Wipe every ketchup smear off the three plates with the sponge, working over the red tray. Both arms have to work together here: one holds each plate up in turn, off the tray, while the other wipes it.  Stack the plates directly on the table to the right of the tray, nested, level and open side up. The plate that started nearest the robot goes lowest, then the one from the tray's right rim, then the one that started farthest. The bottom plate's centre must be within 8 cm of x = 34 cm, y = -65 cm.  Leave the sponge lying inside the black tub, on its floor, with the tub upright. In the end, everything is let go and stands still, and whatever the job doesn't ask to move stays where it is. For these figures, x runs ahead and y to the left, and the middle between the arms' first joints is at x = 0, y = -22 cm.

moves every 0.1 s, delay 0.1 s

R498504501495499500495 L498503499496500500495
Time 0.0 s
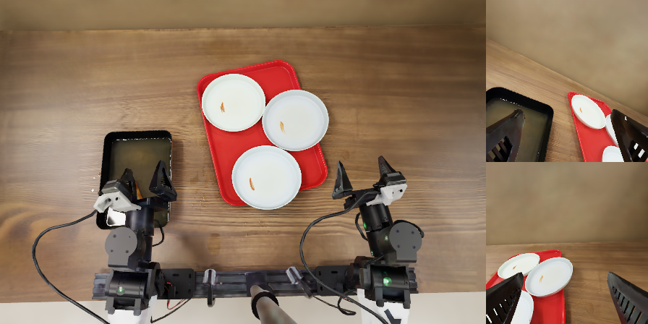C573 R564676306486502599599509514094 L446678303498505600587451504094

R495507501490499500495 L496506498491500500495
R492509502484498501492 L495505496487501500492
R491498501484497500492 L494497495486502500492
R492491503485498500492 L495489495486504500492
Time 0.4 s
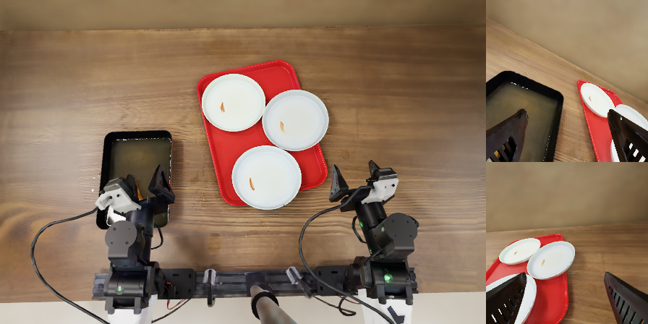C573 R562685306483520597598513514085 L444686302496522597586452514085

R491492504484498501492 L496490495485505501492
R490494504483498501492 L498492496485506502495
R491495505483498501492 L498492497486507503500
R491494506484498502492 L496492498486507503500
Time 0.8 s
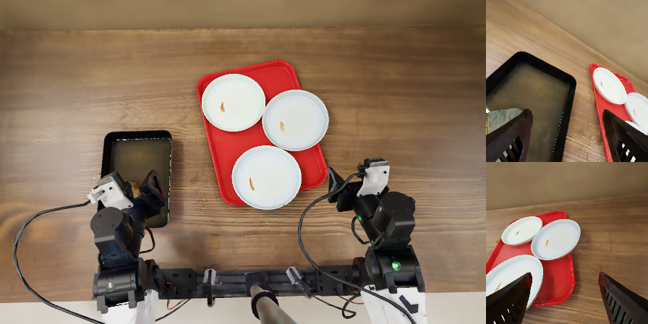C573 R559690305479545587598517515073 L441690299497545589585455526076

R490495507484498502492 L495492498485506503500
R488495507483498502492 L495492499485506503500
R487495508483498502492 L494493500486506504500
R488495509483498503492 L491494501486505504500
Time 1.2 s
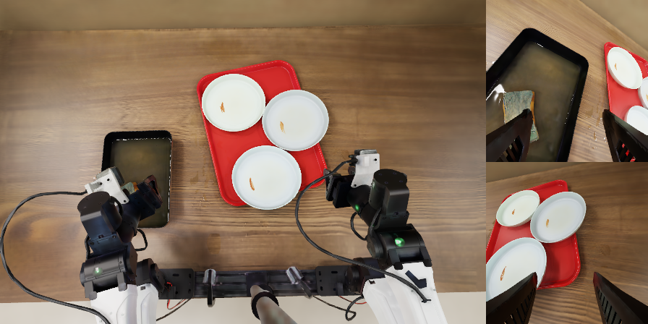C573 R556695305476566571597521513061 L439694297500566575586462534076

R488495510484498503492 L490495501485505504500
R487496510484498503492 L489495501485505504500
R484496510483497504492 L487495501485504504500
R483497511483496504492 L486495502485504505500
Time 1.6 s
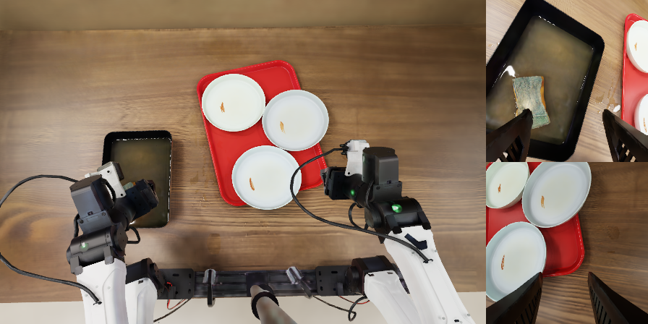C573 R554700304476583550597524508049 L437698294504582557587469538076

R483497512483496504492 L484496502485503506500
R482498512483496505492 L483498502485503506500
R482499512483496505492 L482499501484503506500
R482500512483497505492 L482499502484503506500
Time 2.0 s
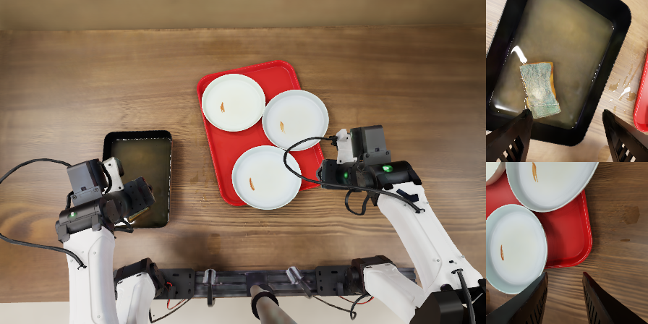C573 R551705304473593524596527504037 L435702291505593535588479542076

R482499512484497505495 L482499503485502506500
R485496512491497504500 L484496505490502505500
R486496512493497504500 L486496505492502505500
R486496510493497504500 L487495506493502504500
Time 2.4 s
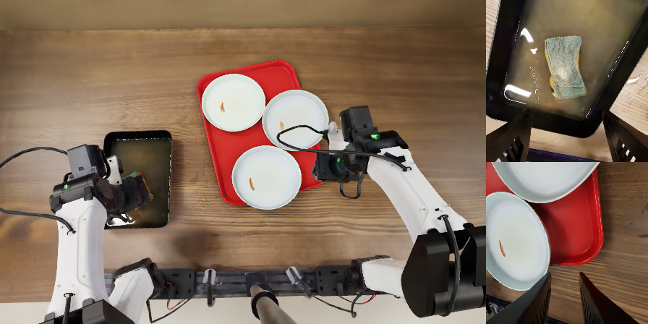C573 R548708305471596504596529500032 L432704290504599516589489543076

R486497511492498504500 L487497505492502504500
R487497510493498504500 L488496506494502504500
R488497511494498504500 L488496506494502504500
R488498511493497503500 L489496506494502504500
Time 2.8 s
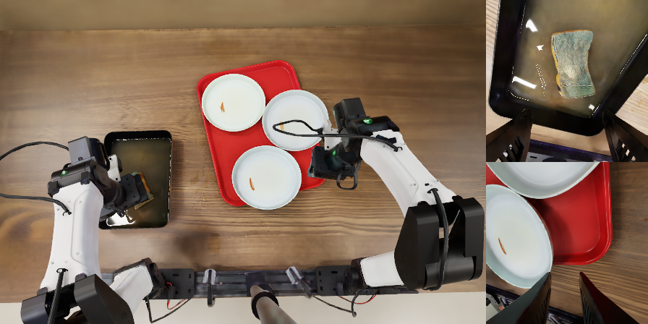C573 R546709305470595492595530497032 L431706289504600505590495544076

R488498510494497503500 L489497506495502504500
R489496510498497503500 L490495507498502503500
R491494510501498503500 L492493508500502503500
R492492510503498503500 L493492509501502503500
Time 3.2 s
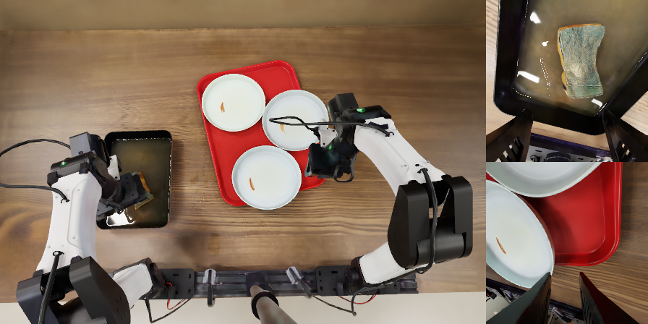C573 R544711305470594483595530495032 L429707288503600498590499543076

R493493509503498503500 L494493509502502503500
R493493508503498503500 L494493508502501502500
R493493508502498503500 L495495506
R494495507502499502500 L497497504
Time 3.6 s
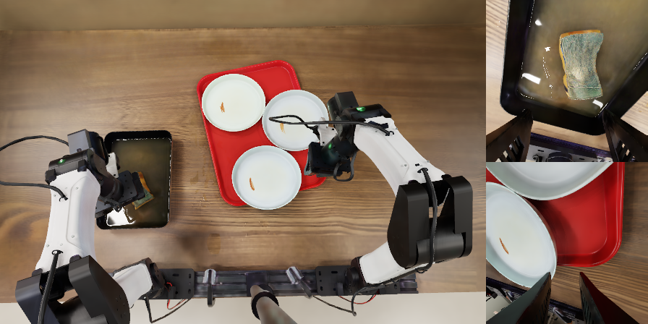C573 R544710307468594484595531497032 L428705290501600499590500543076

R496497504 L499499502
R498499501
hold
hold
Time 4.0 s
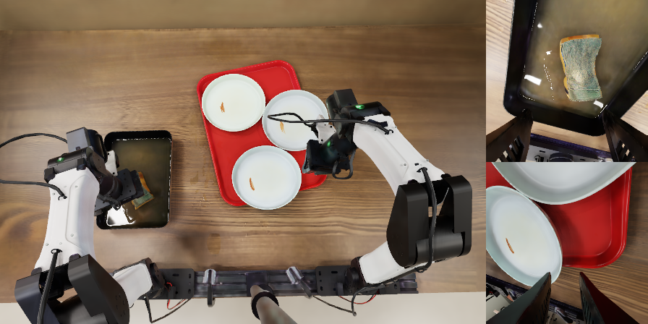C573 R543709307467593484595533497032 L428705290501600499591500542076

hold
R499501501 L502500505500498500500
R498503501 L503500509500496500500
R495508499 L507505520500491500500
R493512499499501500500 L510509529500487500500
R491517496 L508522523500488500500
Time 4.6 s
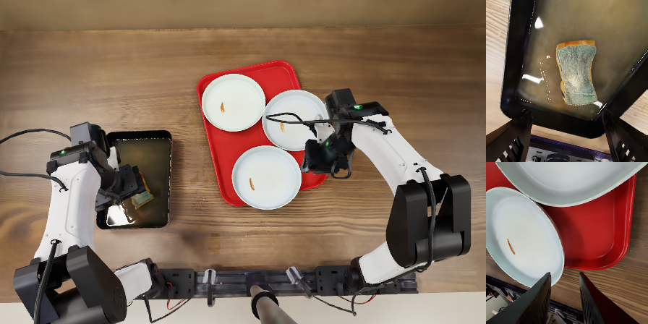C573 R541709308467593485594533499032 L429706294501600498590500544076

R492521492496502500500 L504532513501489500500
R494522488496502500500 L503536501500492500500
R497522486495502499500 L506540490496495499500
R499519487495502499500 L506534487495497499500
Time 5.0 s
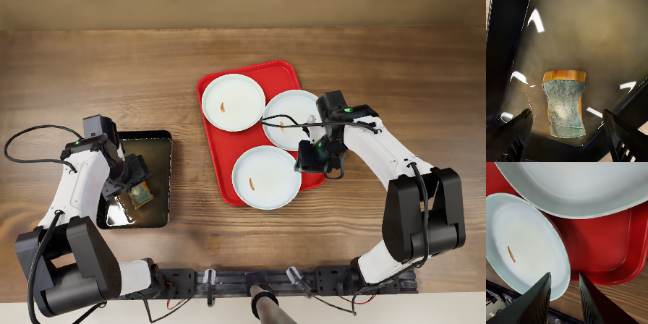C573 R538714309467593486594534501032 L429714302500600502586499551076

R499516488495502499500 L505526487496498499500
R500513488496502499500 L505518488497498499500
R501512489496502499500 L505514489497498499500
R502511489496502499500 L504511489497498499500
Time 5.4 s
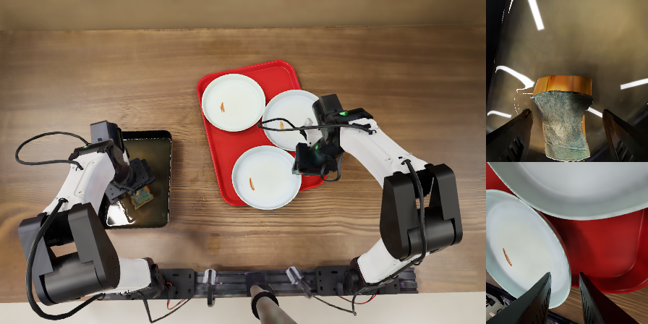C573 R537716309467593486594534500032 L430720301500600501586500552076

R502510490496502499500 L504510489497498499500
R502509489496502499495 L504509490497498499495
R502509490497502499495 L504509490497498499495
R503509490497502499492 L504509490497498499492
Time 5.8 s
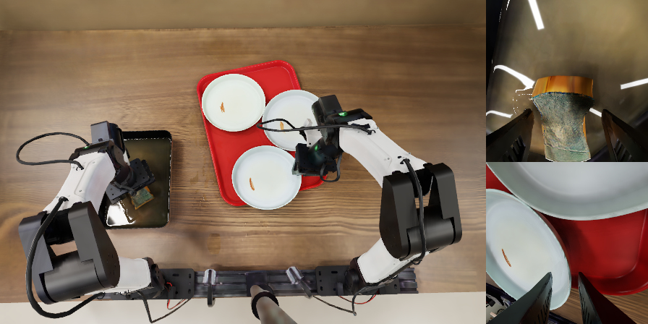C573 R537717308466593486594534500028 L430721301500600501586500552073

R503508490496502499492 L504507492498499499492
R502505492497502499492 L503504495499499500492
R501503496498501499492 L502501498500500500492
R501502497499501500492 L501500500500500500492
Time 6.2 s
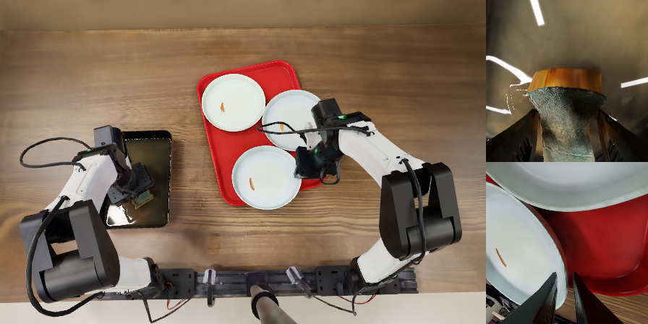C573 R537719306467593483594533498015 L431723298501600498585500553060

R501501499500500500493 L500499501500500500492
R501501499500500500495 L500499501500500500492
R500499501501500500495 L500499501500500500492
R500499501501500500495 L500499501500500500492
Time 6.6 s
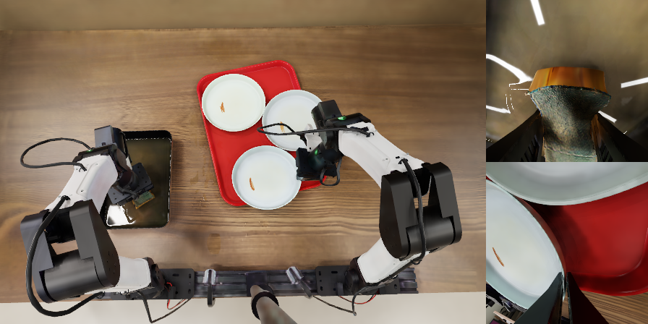C573 R537719306467593483594533497005 L431723298501600498585501553050

L500499501500500500492
L500499501500500500492
L499499501500500500492
R501500500500500500506 L499499501500500500495
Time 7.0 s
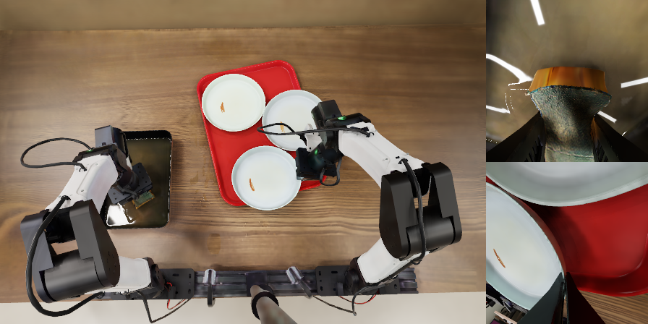C573 R537719306467593483594533497003 L431723298501600498585501553045

L499499501501500500506
R500491499 L499491501
R500483498 L500482501
R498468499 L499462503
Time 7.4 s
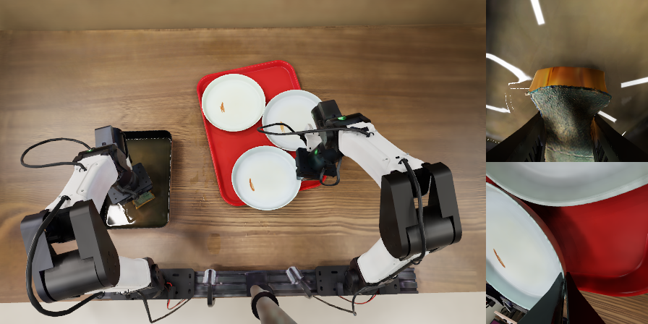C573 R537719305467593482594533497003 L431722297501600496585501553046

R495453503504500500500 L497444509504500501500
R489455522509500502500 L497438516508500502500
R485465536512500502500 L499442517509500502500
R485477537510501502500 L501451512507500502500
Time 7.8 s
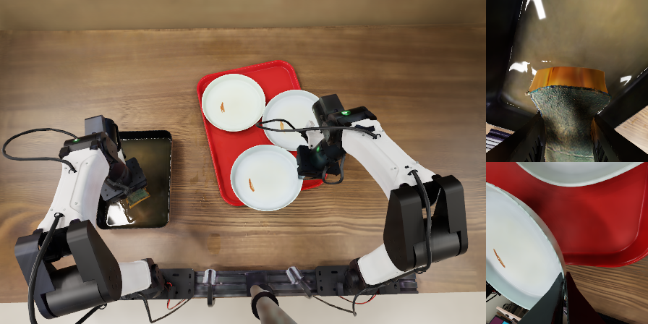C573 R536709305467593483594533498003 L431708297502600493585502553046

R485486537508501502500 L514461514506501502500
R485493538507501501500 L526470517506501501500
R484495540507501501500 L533475517505500501500
R486495535507500501500 L535481517505499501500
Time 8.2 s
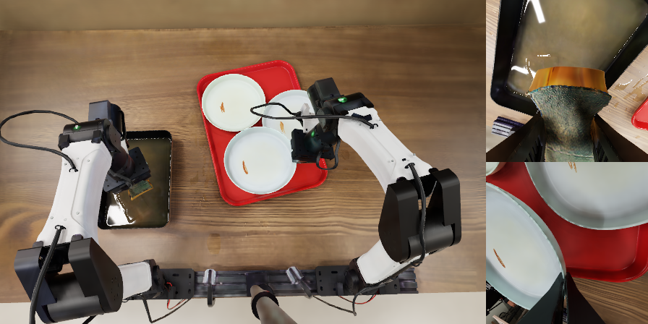C573 R532706317466593491594535500003 L439697300501600495587502549046

R489494529506500501500 L537487517504498500500
R491494524505501501500 L539493516503497500500
R493494520505501501500 L527496512502496500500
R494494515504501501500 L528496513502496500500
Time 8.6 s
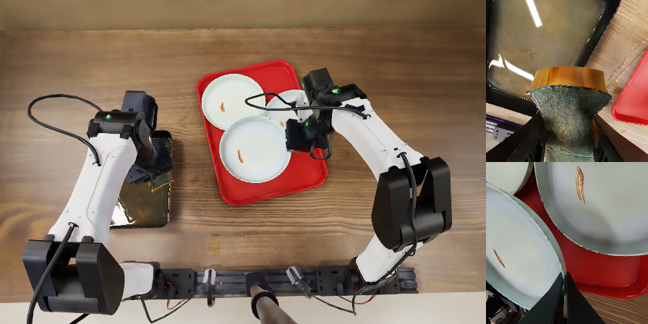C573 R530706322465593494594535501003 L450695303500600497588501547046

R496494511 L532494515502497500500
R496494511 L539494517
R496494510 L527495513502498500500
R496494511 L527496513502497500500
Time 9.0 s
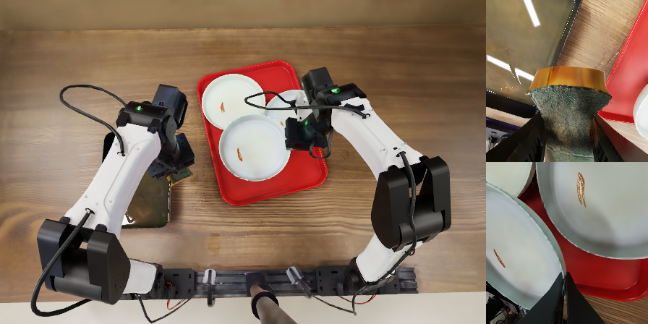C573 R529706323465593495594535501003 L461695307499600497589502546046

R497495508 L532495514502498499500
R498497505 L540496516
R499499502 L528496512
L529496512501498500500
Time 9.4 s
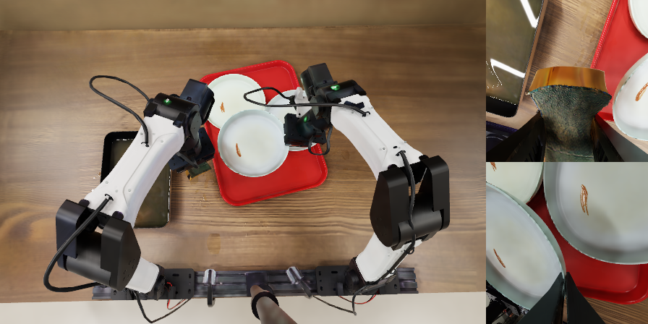C573 R529705325464593497593536502003 L472695310499600498589502545046

L533495513
L541496516502500499500
L529496512
L526496511
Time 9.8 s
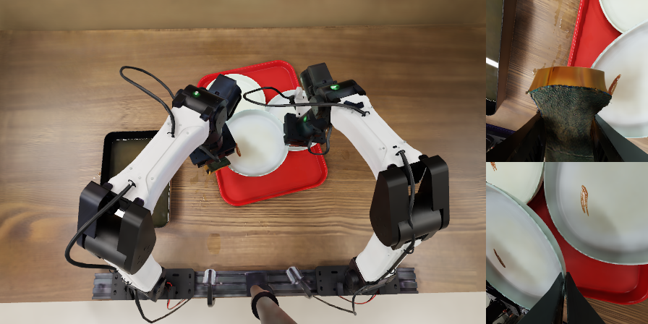C573 R528705325464593497593536502003 L483695314499600498590502544046

L525495511
L527496511501499499500
L523497509
L519497508
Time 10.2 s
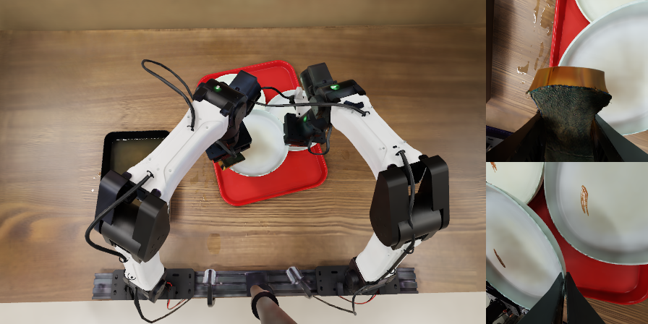C573 R528705326464593497593536502003 L492695316499600498590502544046

L515496507
L513496506501500499500
L511497506
L511497506
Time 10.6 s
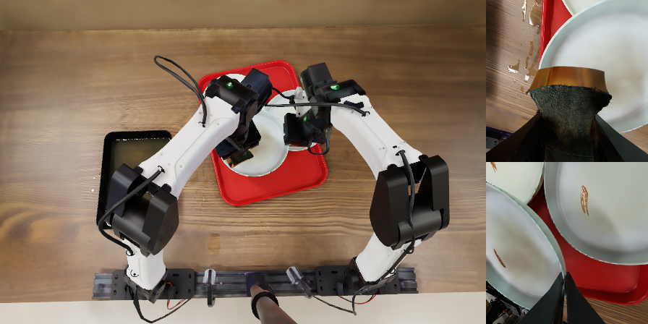C573 R528705326464593497593536502003 L496695318499600498590502544046

L511497505
L511497505
L510497505
L507497504
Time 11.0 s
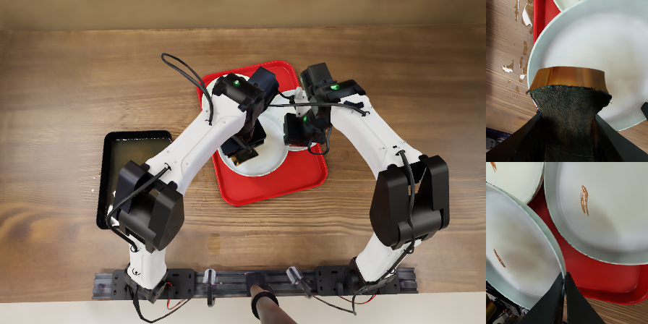C573 R528705326464593497593536502003 L499695319499600498590502543046

L504497503
L503497502
L503497502
L503497502
L502497502
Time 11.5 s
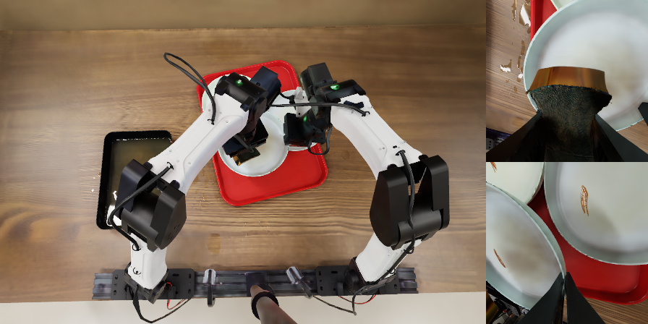C573 R528705326464593497593536502003 L500695319499600498590502544046

L502498502
hold
hold
hold
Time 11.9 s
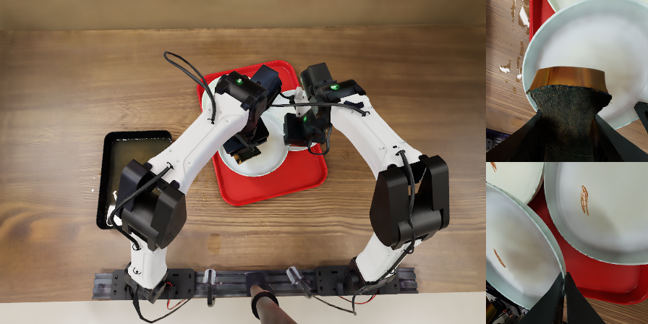C573 R528705326464593497593536502003 L500694319500600499590501544046

hold
L502504499500501500500
L504508499501502499500
L508518498501503498500
L510528496501505498500
L505531491498504499500
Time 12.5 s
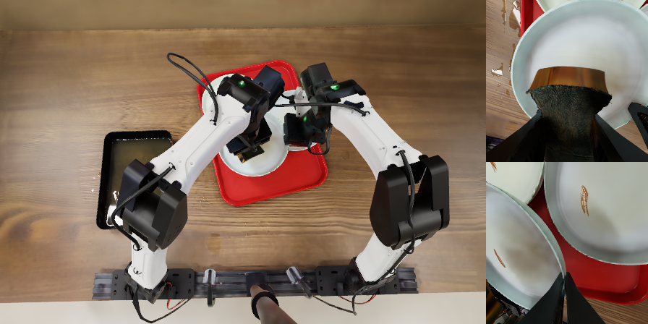C573 R528705326464593497593536502003 L503696321502600502590497543046

L501528491497504500500
L498525492497503501500
L497525493498503501500
L490521496499502502500
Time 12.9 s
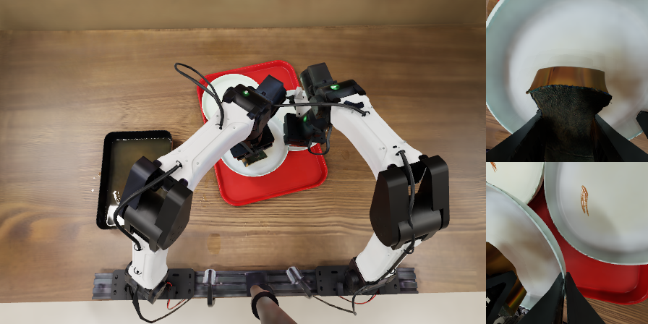C573 R528705326464593497593536502003 L505703320504600502591495541046

L483516498500502503500
L480511507500502503500
L478508514499502503500
R498498500 L482506520498502502500
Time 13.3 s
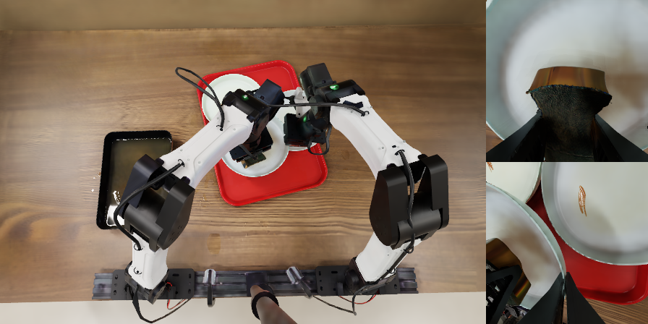C573 R529705326466594497594534502003 L503706321504600503591495540045

R498498499 L490506524497502501500
R498498499 L493506511497502500500
R498498499 L492506497497502499500
R497498499 L494505485497501500500
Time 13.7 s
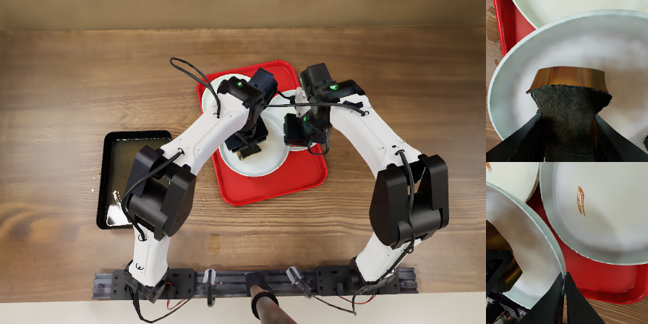C573 R529705326466594498594534501003 L502706326503600500592497540045

R498498499 L497506477
R498498499 L503504475499501501500
R498498499 L510503476501501501500
R498498499 L503503485502501502500
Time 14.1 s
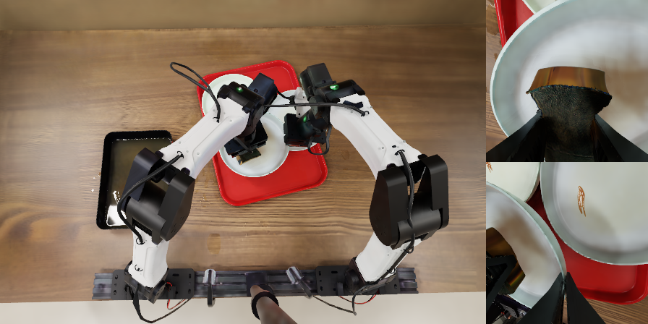C573 R529705326466594497594534502003 L502707322503600500592497539045

R498498499 L491503493502500502500
R498498499 L483503504
R498498499 L480502512
L483501518
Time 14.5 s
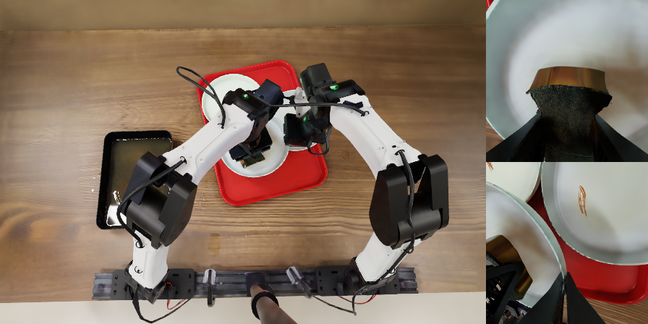C573 R529705326465594497594535502003 L504707321504600501592496539045

L488499524499500501500
L492496518
R503500501 L494493510
R503500501 L493479503
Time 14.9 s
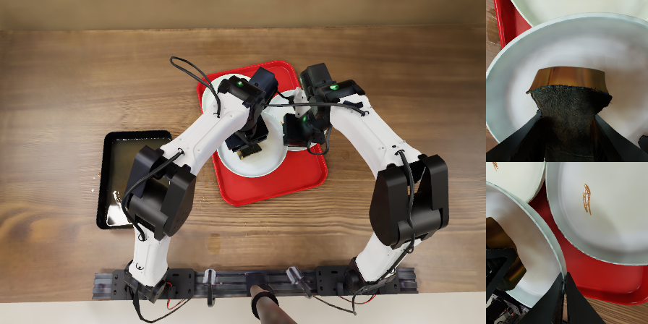C573 R528705325463593496593537502003 L502705326503600500592497540045

R504501502 L494468500
R506501502501500496500 L495468502
R506501502501500496500 L496471503503501498500
R505502502501500496500 L496479503503501498500
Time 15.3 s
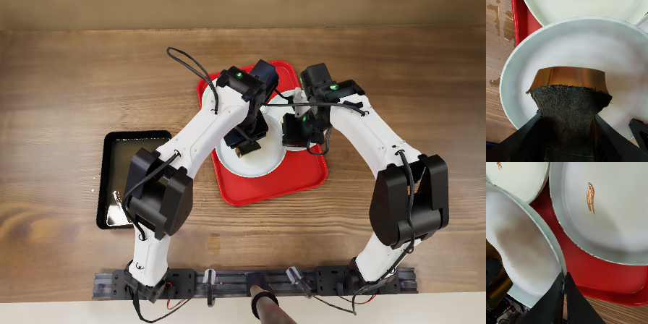C573 R527705325462592496592538502003 L501699325502600498592500540045

R504501502501500497500 L496485503503501498500
R504500501 L496488503503501498500
R502500501 L496488503503501499500
L496488503503501499500
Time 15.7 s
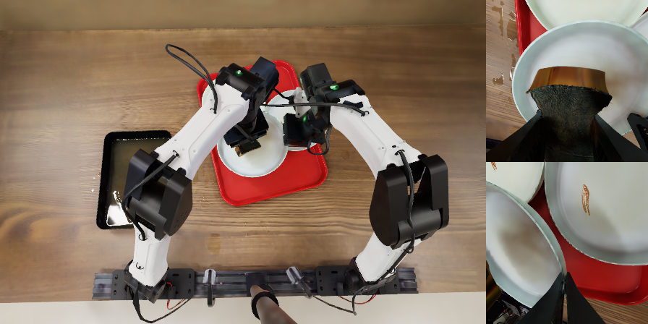C573 R528705325464593497593536502003 L501697325502600498592500540045

L496488503503501498500
L496490503503501498500
L497490502503500499500
L498493501
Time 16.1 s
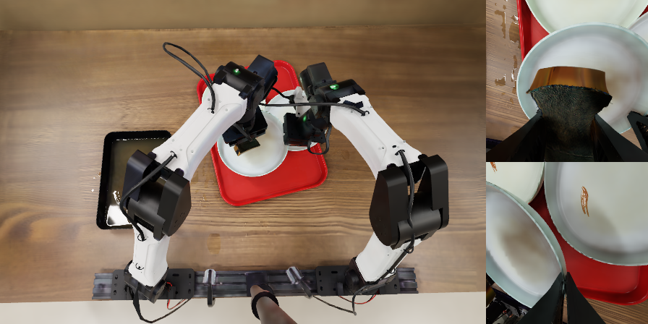C573 R528705326464593497593536502003 L500695326502600499592498539045

L499498500
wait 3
R508500499500501500500
R516501498500503500500
R529501496500505501500
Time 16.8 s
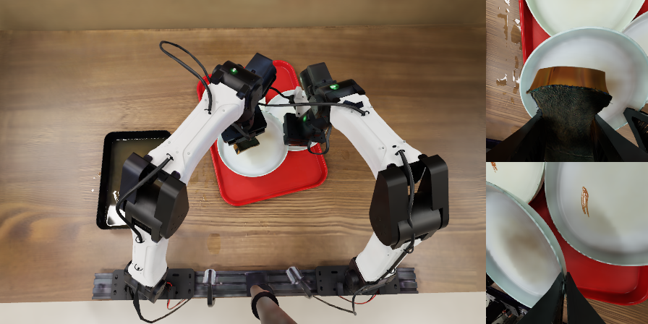C573 R529705326464593498593536502003 L500694326503600500592497539045

R540503492499507501500
R543506489497507501500
R542508487497506501500
R541508486497505502500
